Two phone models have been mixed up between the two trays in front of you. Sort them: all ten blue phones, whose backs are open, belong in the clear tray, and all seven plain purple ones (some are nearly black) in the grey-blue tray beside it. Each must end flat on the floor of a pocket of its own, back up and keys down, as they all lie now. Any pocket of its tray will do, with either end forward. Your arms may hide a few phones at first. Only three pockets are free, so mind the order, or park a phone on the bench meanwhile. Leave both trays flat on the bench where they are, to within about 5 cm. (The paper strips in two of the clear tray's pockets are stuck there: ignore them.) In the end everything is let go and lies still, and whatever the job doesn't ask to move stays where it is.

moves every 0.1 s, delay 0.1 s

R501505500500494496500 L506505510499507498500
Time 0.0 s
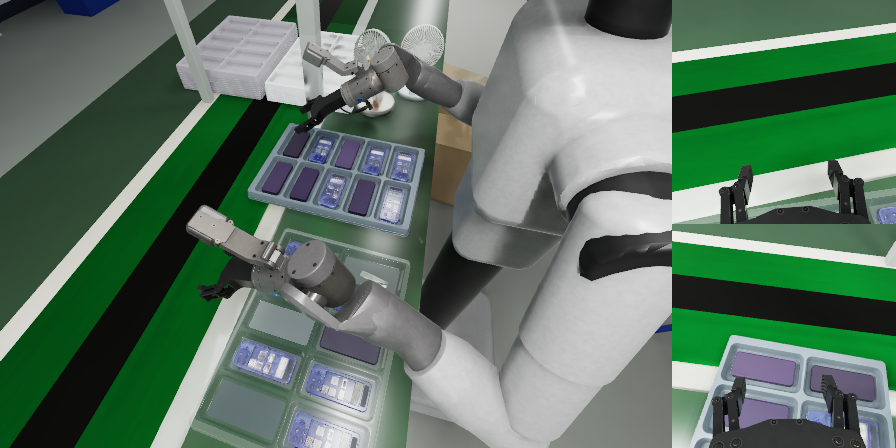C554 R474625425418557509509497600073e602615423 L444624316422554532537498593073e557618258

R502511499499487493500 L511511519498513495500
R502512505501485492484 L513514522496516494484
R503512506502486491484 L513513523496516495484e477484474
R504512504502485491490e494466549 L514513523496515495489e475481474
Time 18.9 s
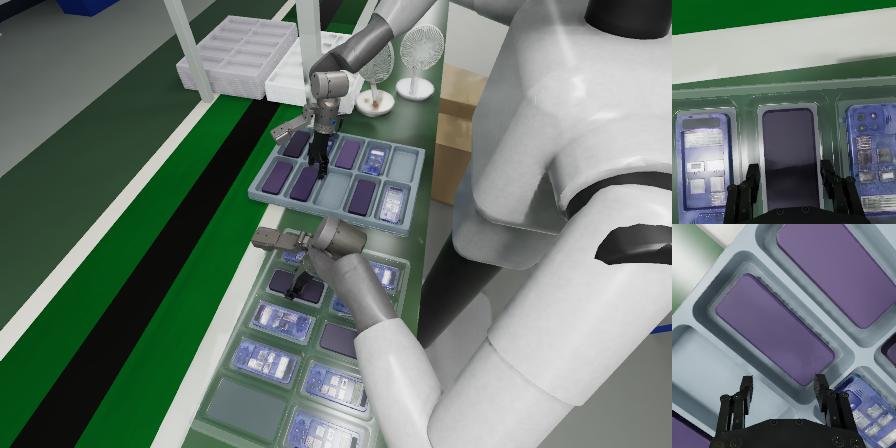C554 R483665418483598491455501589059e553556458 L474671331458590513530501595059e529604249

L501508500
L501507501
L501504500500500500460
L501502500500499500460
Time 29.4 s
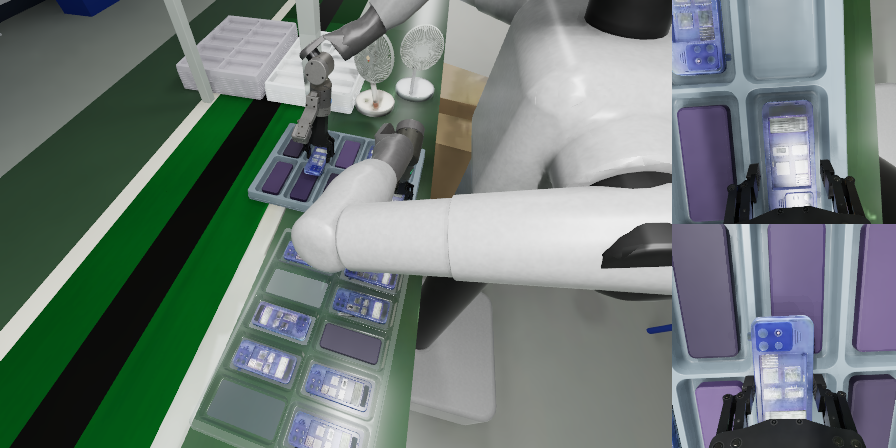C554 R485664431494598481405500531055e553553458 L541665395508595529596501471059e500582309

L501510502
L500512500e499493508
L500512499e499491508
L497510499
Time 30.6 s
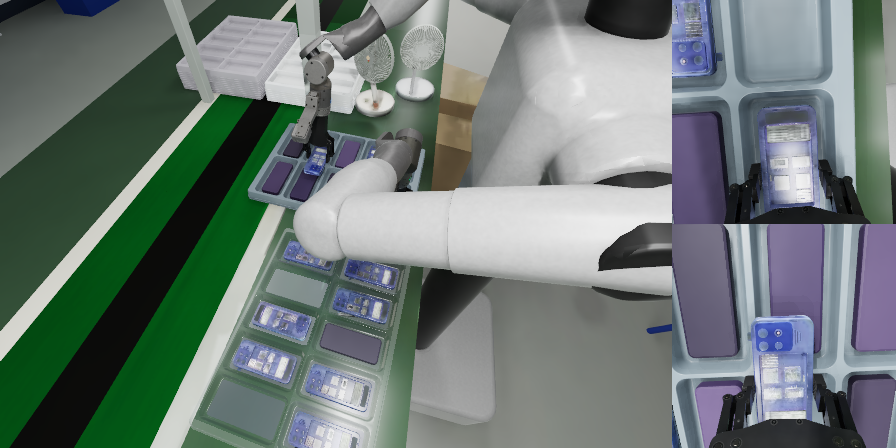C554 R485664431494598481405500531055e553552458 L541671395508595529596500471055e500581311

L500478499
R500499496500502500490 L496476499
R499497492499503500490 L494481496501498501490
R499498484499506500490 L487490485500494501490e490489485
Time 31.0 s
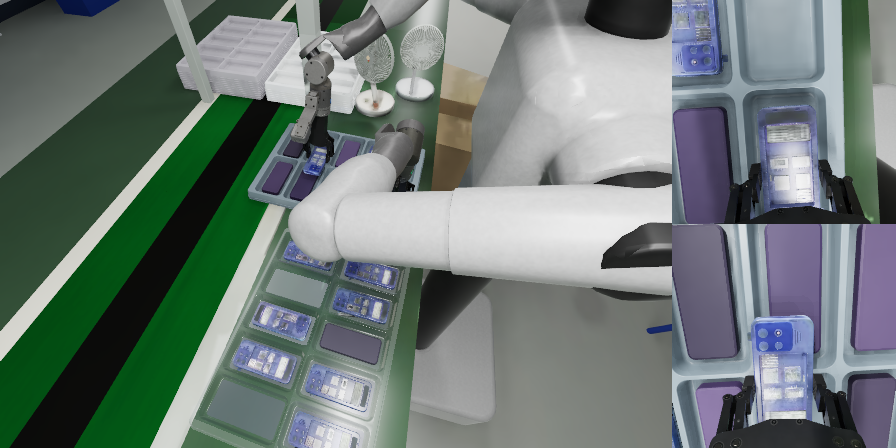C554 R485664429494598481406501534055e553553458 L540664394508596528596500473055e499579308

R498499480500508500490 L484494478500492500490e488488478
R500500476500508499490 L478498473500491501490
R500501476499508499490 L480499473501491500490
R500502476499508499490 L481499472500491500490
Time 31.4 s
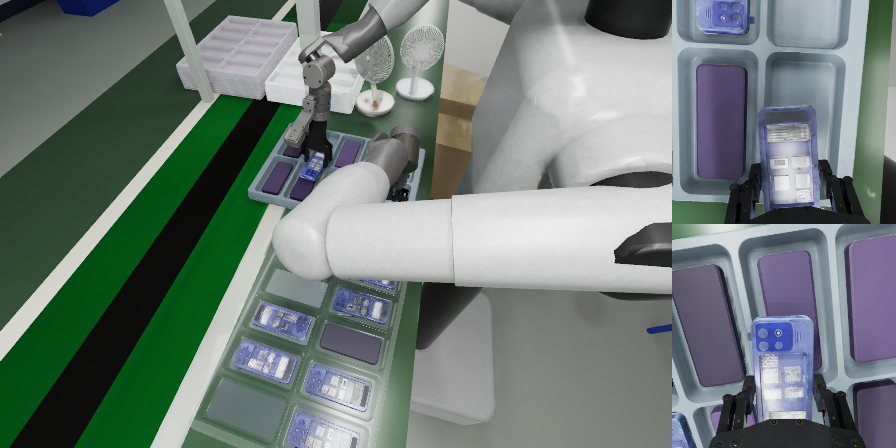C554 R483663422492598482411501546055e552554457 L533663384504596529599500485055e495576299

R500502476499509499490 L481499472500491500490
R500501475499508499490 L481499473501491500490
R501501476500508499490 L481500473500490500490e495490471
R501502476500508499490 L481500472500490500490e497489472
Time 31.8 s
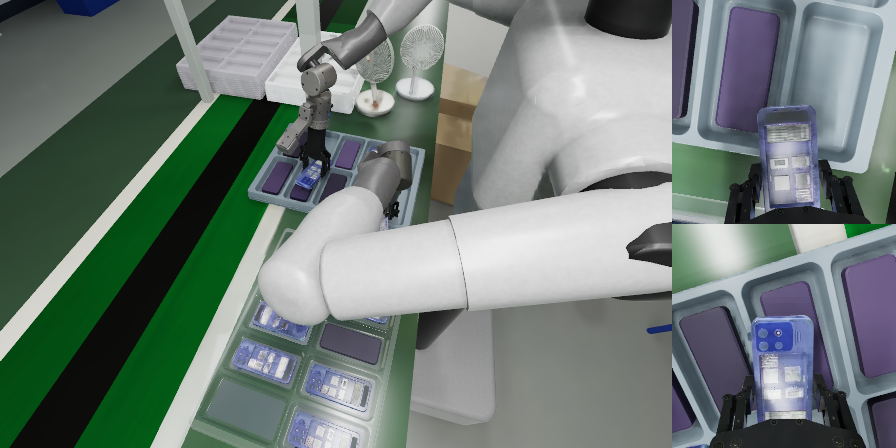C554 R482663414490598483418502558055e550556456 L526663373501596529600499498055e493575286

R500502475499508499490 L480499473500491501490
R500502475499508499490 L480499472500490501490
R500501476499508499490 L481499473500490500490
R501501475499508499490 L481499472500491500490
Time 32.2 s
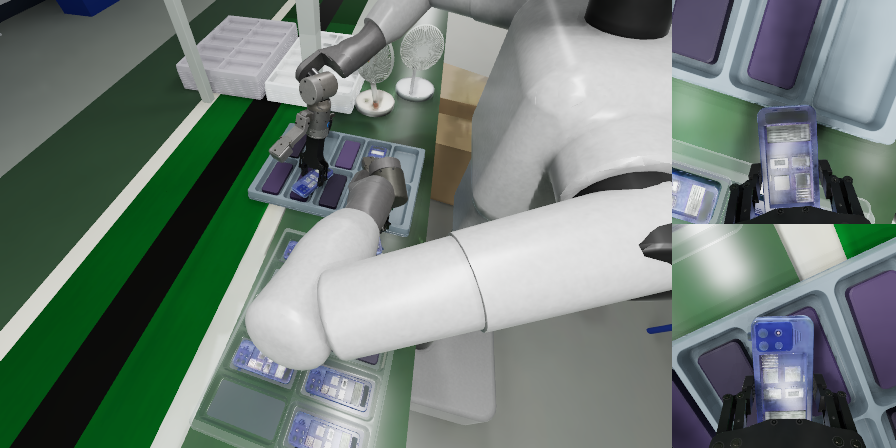C554 R481663405489598484427503568055e549561454 L518663362496596529599500512055e494572274

R501502476499509499490 L480499473500491500490
R501502475499508499490 L481499473501490500490e510499465
R501502475499508499490 L480499473501490500490e512500465
R501501475499508499490 L482499473500490500490
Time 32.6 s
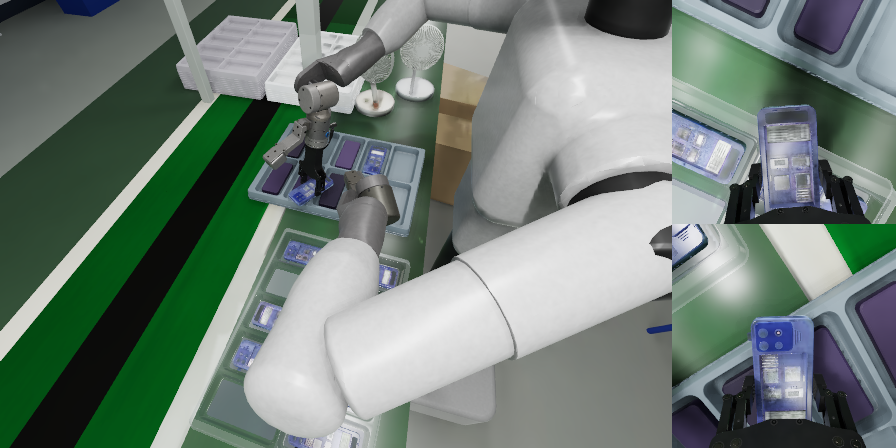C554 R480663396487598485437504577055e547566452 L510663351493596528597500525055e496570262

R501502475499508499490e492508491 L481499473500490500490
R500502475499508500490e490503491 L481499473501490500490
R499501478500508500490 L480499473501491500490
R500500478500508499490 L481499473500491500490
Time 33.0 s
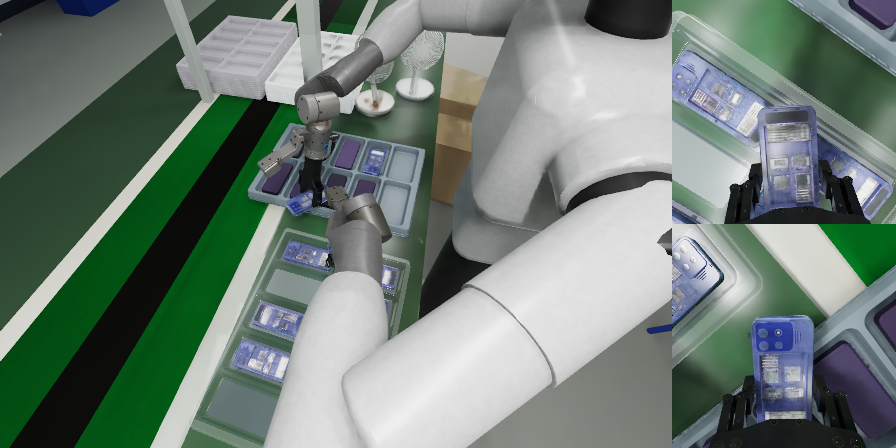C554 R480663388486598486448505585055e544570448 L503663340490596527593500537055e501568250

R500501476499508499490 L480499473500490501490
R499501477499509500490e487498489 L480499473500490501490e518497475
R499502478499509500490e486495489 L481499472500490500490e519498476
R498500481501508500490 L482499472500490500490
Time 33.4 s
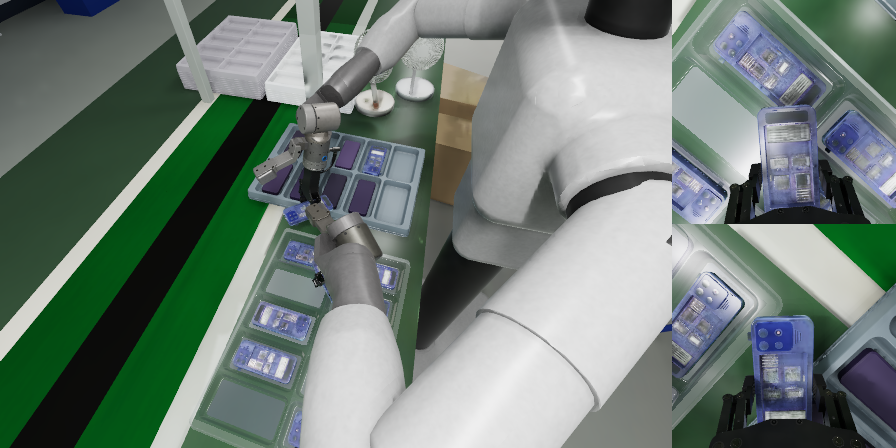C554 R479663378484598486460507591055e541572444 L496663329486596525587500549055e507566241

R499500479500508500490 L480499472500490500490
R499501478500508500490 L479499473500490501490
R500502477499508499490 L477499472500490501490
R499501477499508499490 L478499472501490501490
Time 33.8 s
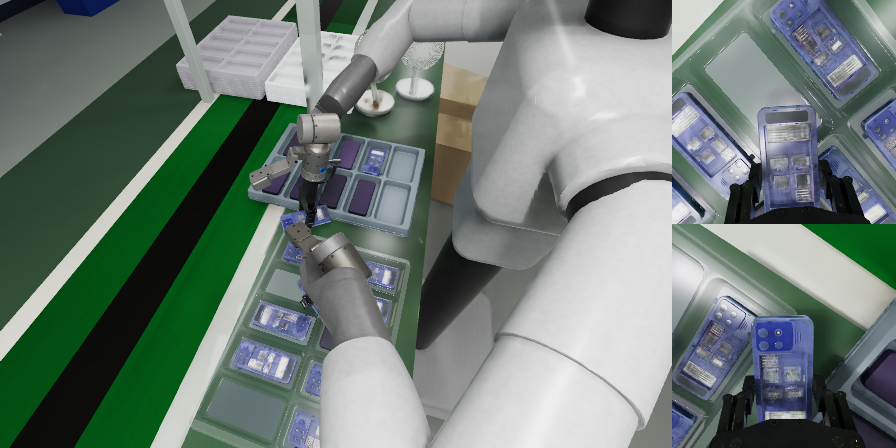C554 R478662370483598487472507596055e537573439 L489663318483596523580500560055e514564234

R499501478500509500490 L477498472500490501490
R499501477500509500490 L478498472500490501490
R500502477499508499490 L478499472500490501490
R500501478499509500490e497515484 L478499471500490501490
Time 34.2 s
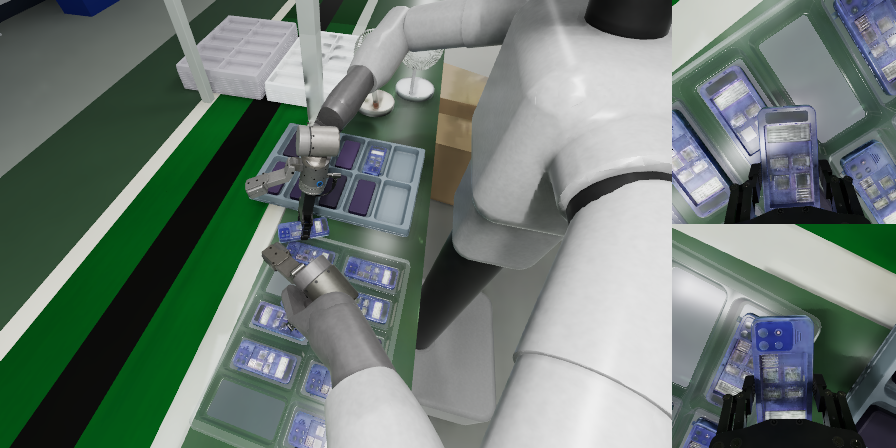C554 R477662361481598489485508599055e533577432 L481663306480596520571500571055e519561229

R500501478499509500490e498516483 L478498472500490501490
R502502475498509499490 L478498472500490501490
R500502477499509499490 L478499472500490501490
R500501477500508499490 L478499472500490501490e512501493
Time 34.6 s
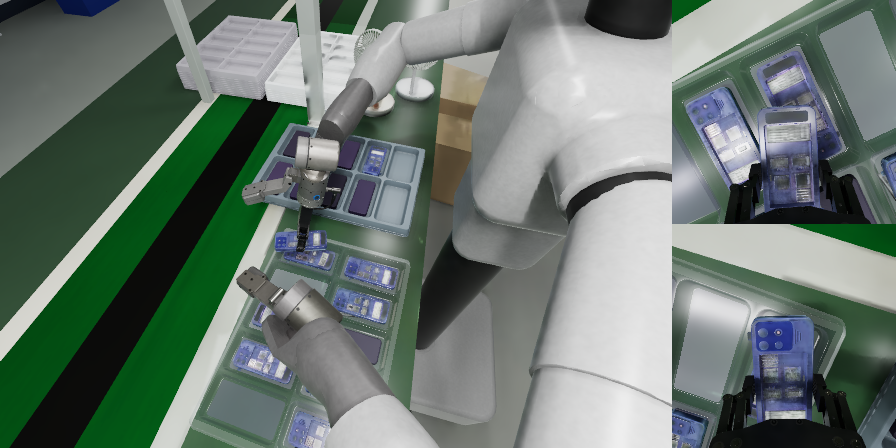C554 R476662353480598491499509600055e532581426 L474663295477596517561500579055e523560225

R500501477499508500490 L478498472500490500490e511501493
R500501477499509500490 L480499471500490500490
R500502478499509499490 L480500470500490500490
R500502477499509499490 L480500470500490501490
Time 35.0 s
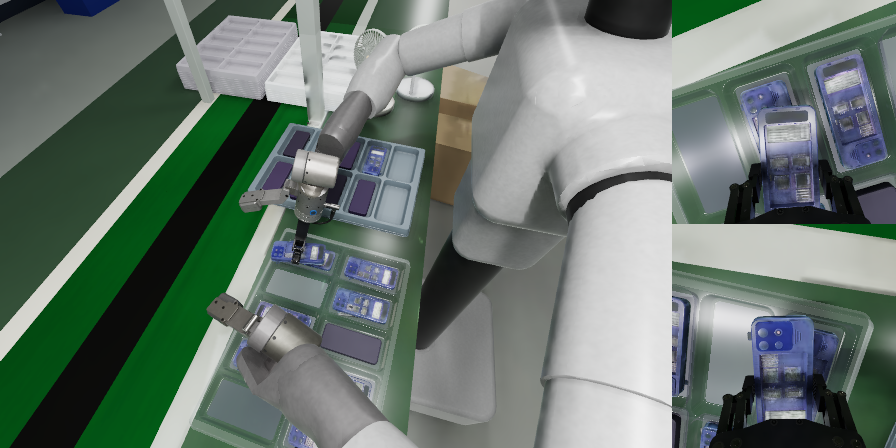C554 R475662344479597492512510599055e530583418 L466663285475596514550500587055e526559223

R500503478500509500490 L479499471500490501490
R501502486500505500490 L486498483500494501490
R501504488500503500490 L487500484500495501490
R500506489500505500490 L487502484500494500490
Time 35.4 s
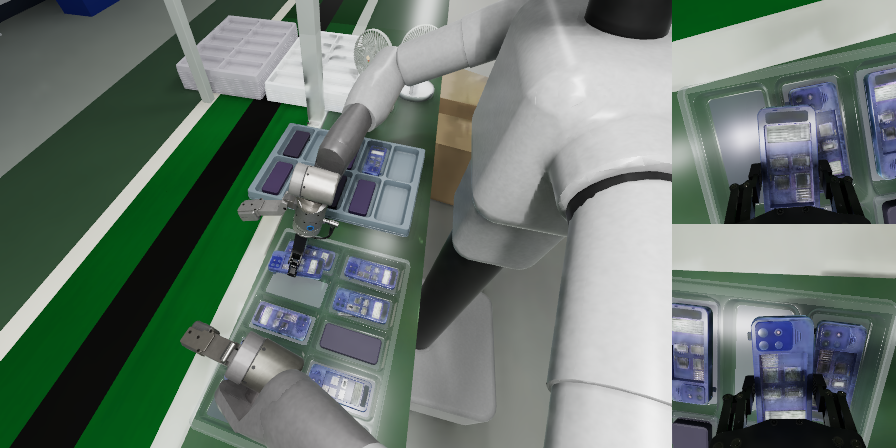C554 R474663339478597494521510597055e529586411 L460663276473596512541500591055e527559223

R502507486499505499490e503510485 L486503482500493500490
R502505493e503508491 L492501490500497501490
R502504494500502499490 L494502492500498501490
R501503494500502500490 L494503491500497500490
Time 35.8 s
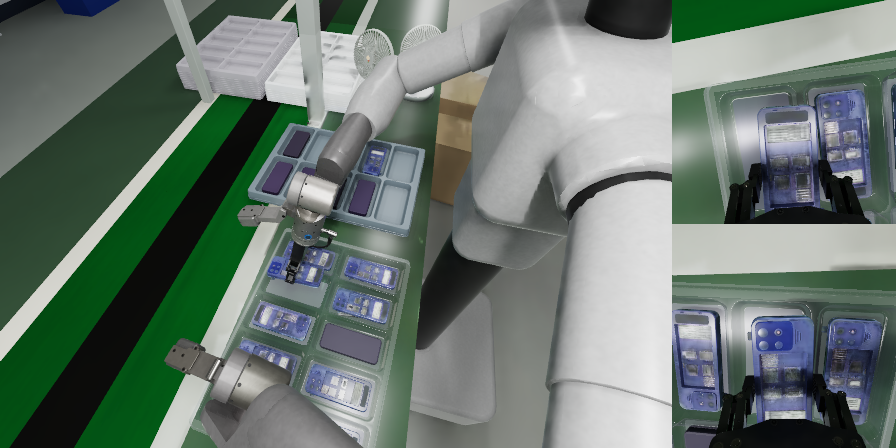C554 R474664335478597495526511596055e529588407 L457664272473596510536500593055e527559223

R501503492500502500490 L493503491500497500490
R501503494500502500490 L494503493500497500490
R501503494500502500490 L495503494
R501503495 L495503493500498501490
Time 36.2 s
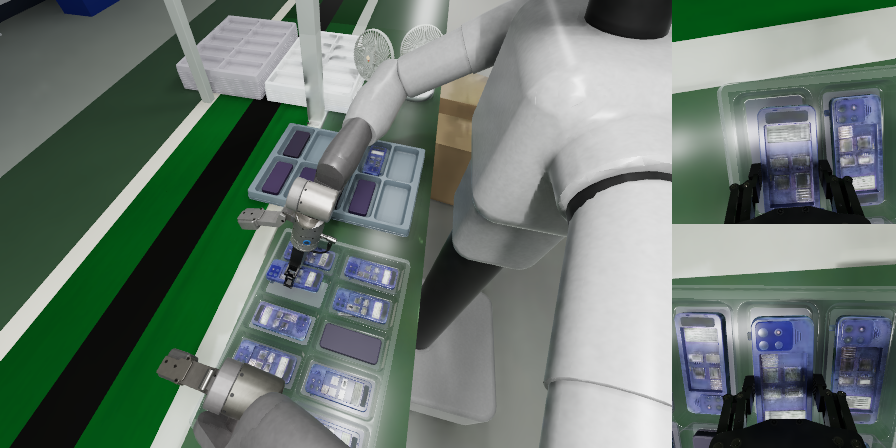C554 R474665332477597495529512595055e529588404 L455666269473596509532500595055e527559223

R502503495500502500490 L495502493500498501490
R502503496 L496502494
R502502497 L498501497
R501501499
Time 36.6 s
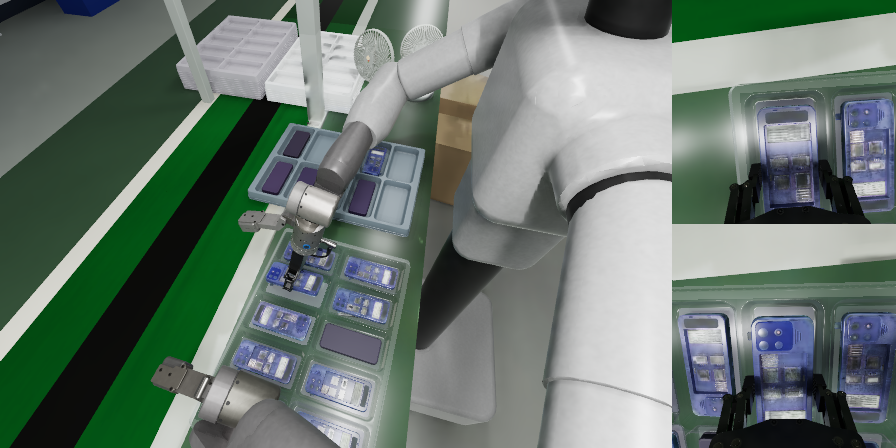C554 R474666331477597495531512594055e529589403 L454666267472596509531500595055e527559223

hold
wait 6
R500504499501500499490 L501503499
R499508499 L502507499
R500512499502500499490 L502511499500499500490
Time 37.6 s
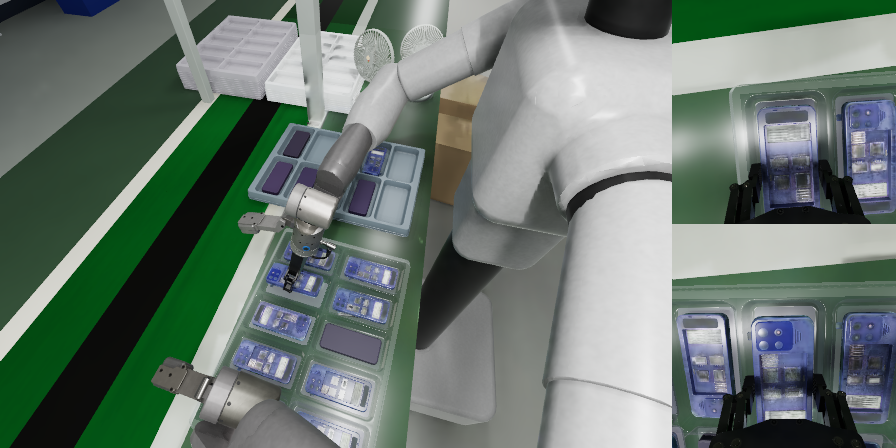C554 R474667331478598496531511594055e529589401 L454667266471595509531501595055e526560224

R500514500503500499490 L501512500
R500513499 L501512500
R500512500 L500511500
R500509501 L500508500
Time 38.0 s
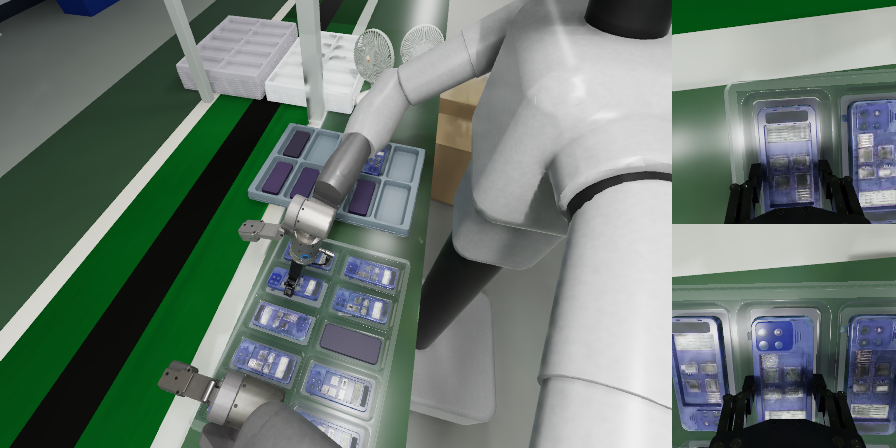C554 R474672331479598499531508595055e529590398 L454672266471595508530501595055e525561224

R501507500 L500506500
R500504500500500500514 L500504500500500499514
R500502500500500500505 L500502500500500499505
hold
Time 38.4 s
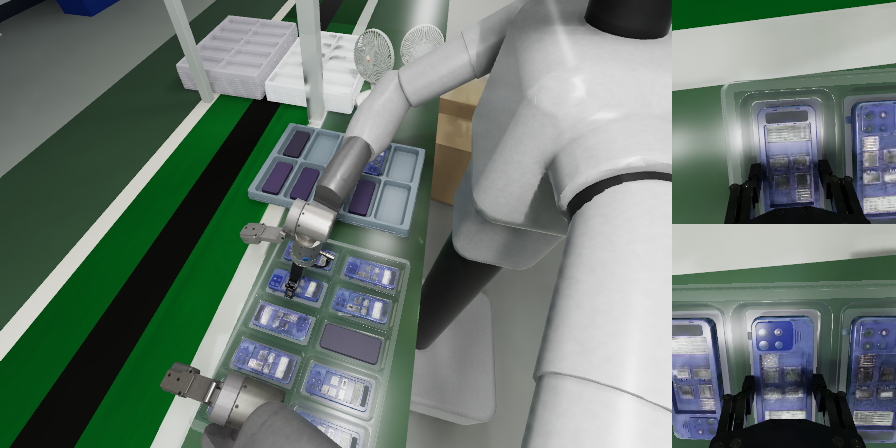C554 R474674330479598499531508595061e530590398 L454673267472596509530500595060e524562225

hold
hold
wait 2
R500491500 L500491500
R500483500 L500481500
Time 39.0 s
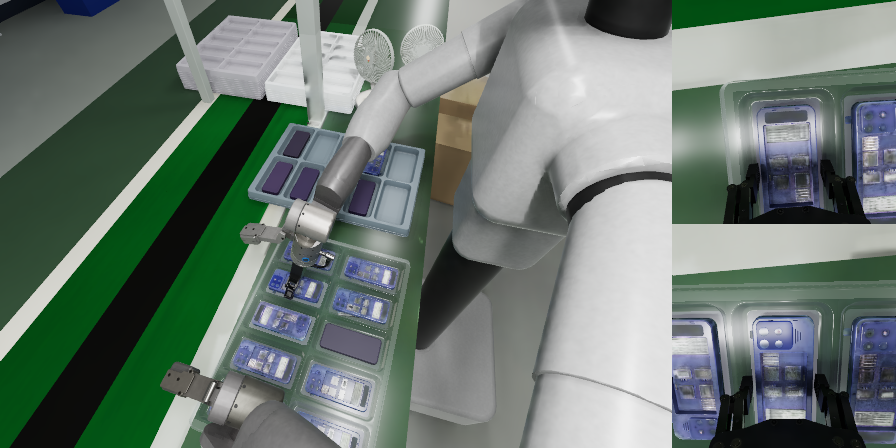C554 R474673331479598499531507595059e529590398 L454673266473596508530500595059e525561225

R500480503499499501500e500499510 L502479502
R500482505499497501500e500499513 L505483505
R505486514500492500500 L515490511
R507486521500487500500 L523494516
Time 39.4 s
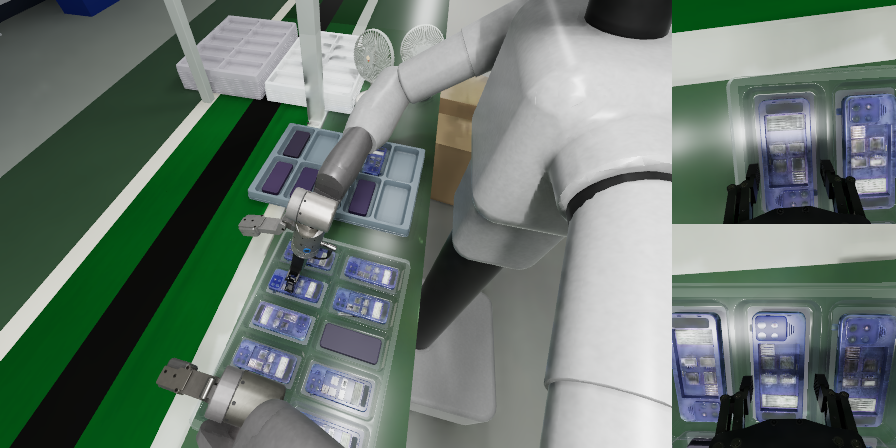C554 R476667333479598498526508596059e530589404 L457666267472596508529501596059e528559223

R507489528500485500500 L528497519
R508493529500484501500 L530500518500500499500
R509496530501484501500 L530500518
R509498531501483501500 L530500518
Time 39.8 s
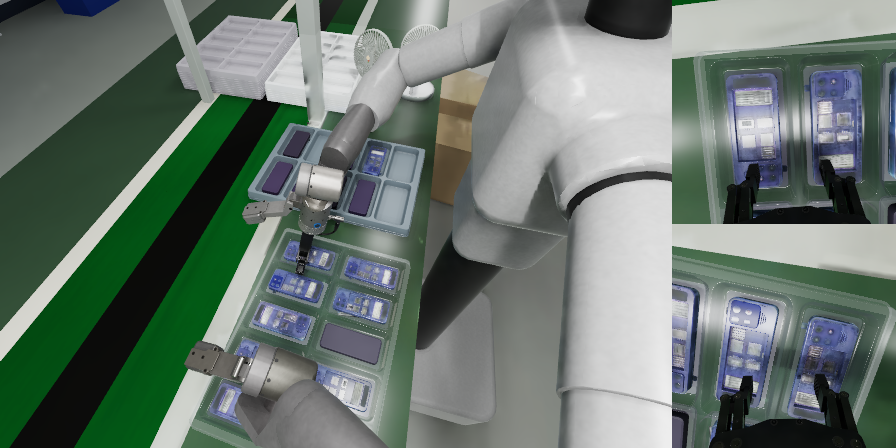C554 R479664345480598494503507600059e531586418 L467665274472596507529501596059e531558221

R508498530501483501500 L531501518500501498500
R509499532501484500500 L531501518
R510498531501484500500 L530500519
R509499531501484501500 L531500518
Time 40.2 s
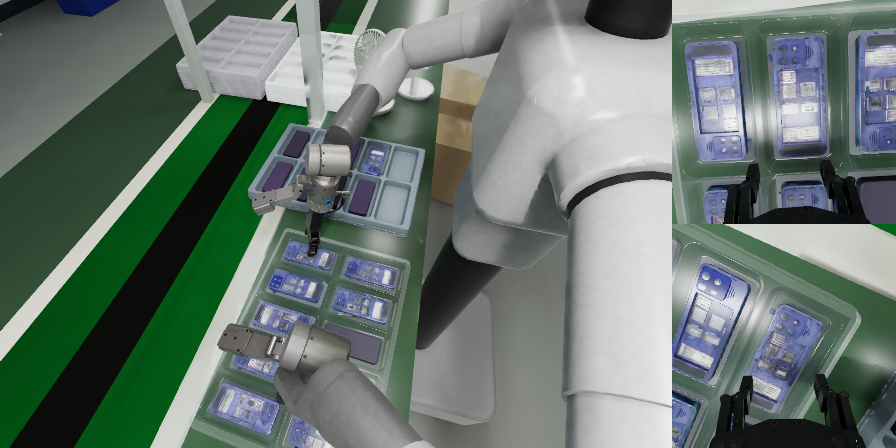C554 R483664357482598491479505598059e535582430 L479665281474596507530501596059e532558220

R509498530501483501500 L531501518
R510499531501483501500 L531501518
R510498531500484501500 L532500518500500498500
R511499531500484500500 L532500519
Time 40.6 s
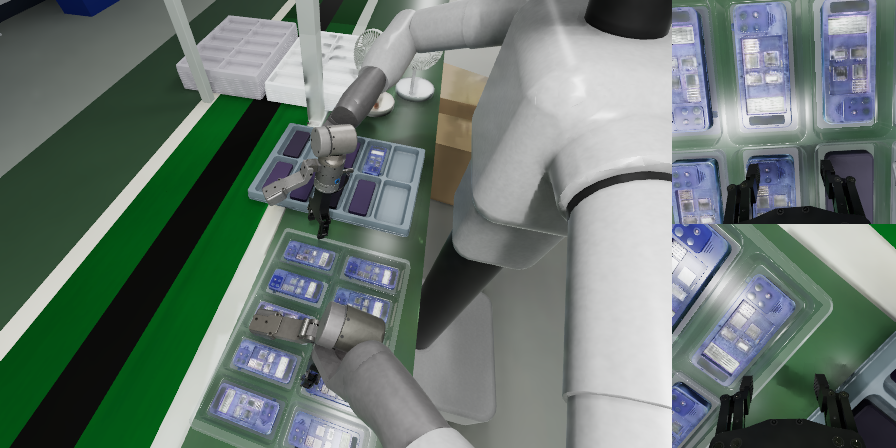C554 R487664369483598487455504589059e540577441 L490666287474596506529501596059e532559221

R506499519501491500500e505484514 L519500513
R506500516501493500500e502482511 L518501511
R506499516500490501500 L518501511
R506500520501490500500 L521501513
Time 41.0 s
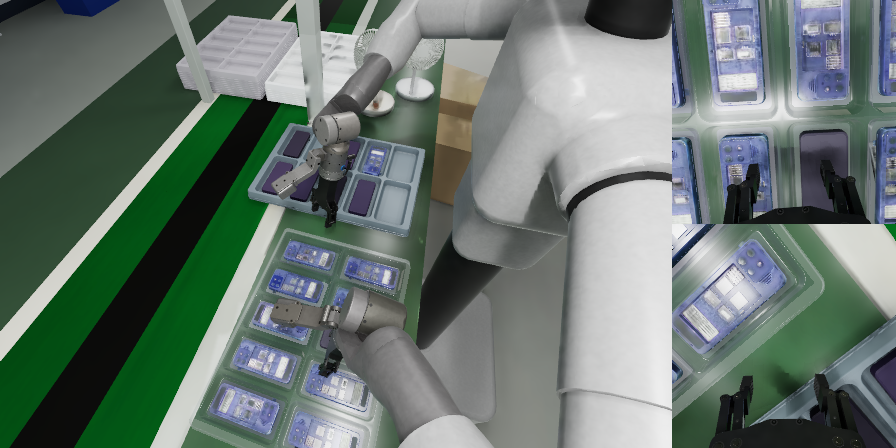C554 R490665377484598485442503582059e543572446 L498666292475597506529501596059e531561221

R504500511500494500500 L512500508e502506500
R502501508500496500500e498485504 L509501506501501499500e502506500
R503502508500495500500e497483504 L510502506
R501501510501495501500 L510502506
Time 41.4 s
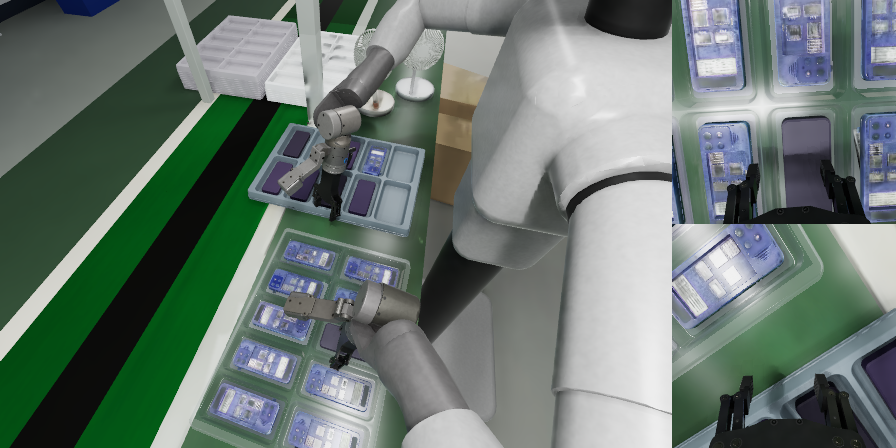C554 R491666381486598484436503576059e545568449 L502666294476597507530500595059e531563222

R501501508500496501500 L509501506
R503501506500497500500 L508501505
R503501506500497500500 L508502505
R502501506500496500500e498487502 L508502505
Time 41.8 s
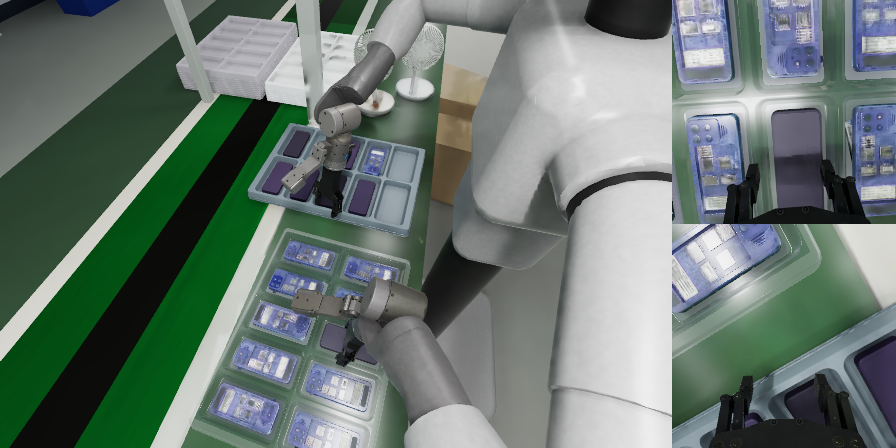C554 R492667384486598484432503573059e545565450 L505667296476597507530500595059e530564222

R502501505500497500500e496486501 L507501505
R499499504 L504500503
L502499502
R499499499
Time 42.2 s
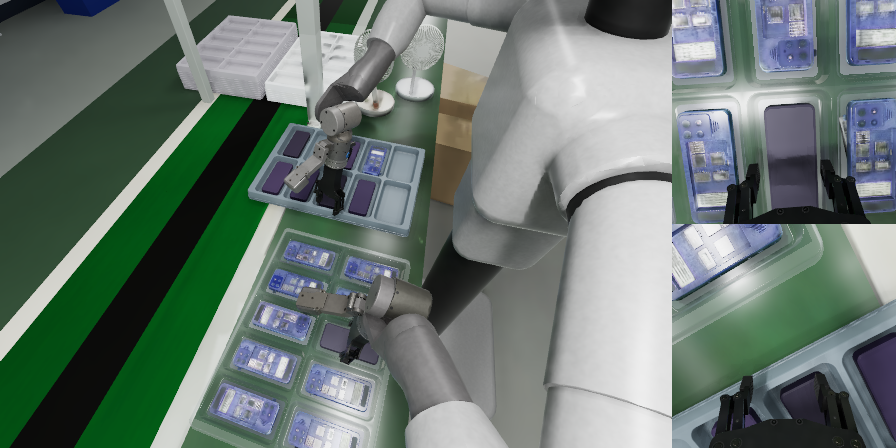C554 R493667386487598484430503572059e544562451 L506667297476597507530500595059e530564223

hold
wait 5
L501504500
L501507501
L501510501499499499500
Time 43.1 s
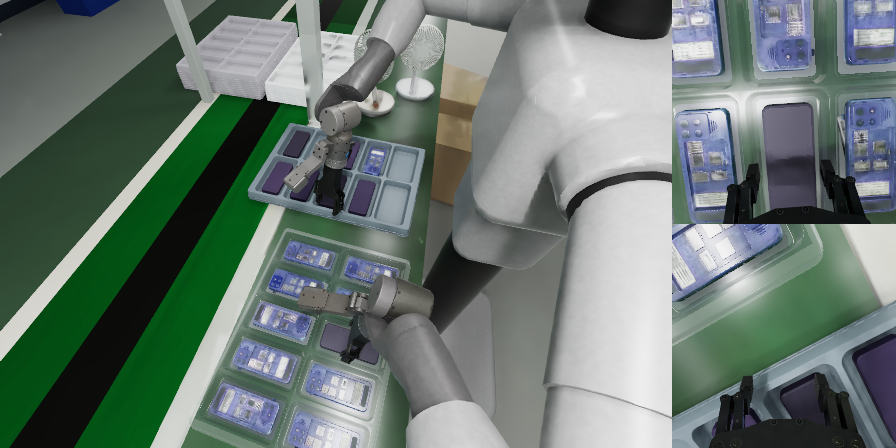C554 R492667385487598484430503571059e544562451 L507668297476597508530500595059e529565223

L500511501
L500511500
Re497493499 L500510499
Re496492499 L500508500
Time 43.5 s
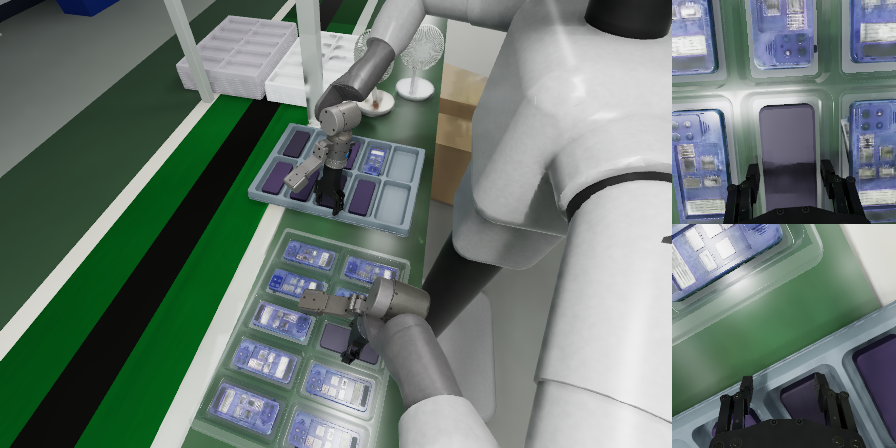C554 R493667385487598483430503571059e544561450 L507672297476597507529501596059e527567224

L500507500
L500504500500500500460
L500502500500500500460
L500501500500500500460
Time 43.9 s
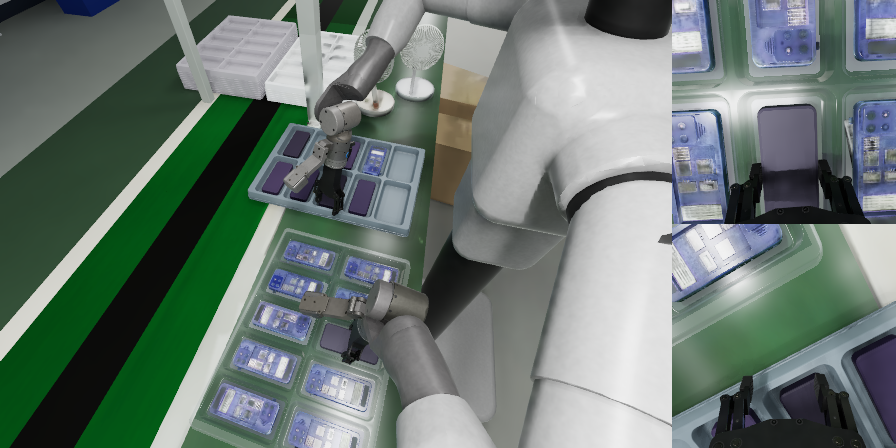C554 R492667385487598484430502571059e543560450 L507674297476597506529501596054e527568225

L500500500500500500460
L500500500500500500460
L500489500
L499478500
